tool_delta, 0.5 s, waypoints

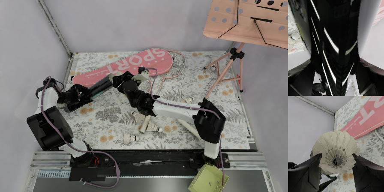R -142 707 513, -37 17 91, 60 80 9, 48. L -326 820 490, 48 78 41, -34 -27 90, 66. Camera 955, -2 86 51, 100 3 0

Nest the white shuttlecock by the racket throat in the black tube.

R502486504502506504480 L500500500500500500459
